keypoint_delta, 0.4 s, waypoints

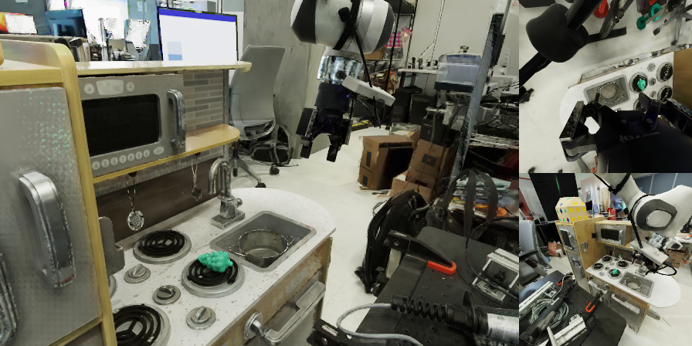R 140 235 708, -17 96 -20, -77 -26 -59, 84. Camera 533, 2 36 93, 100 -4 0

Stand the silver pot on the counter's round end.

R436649560472488571530520514
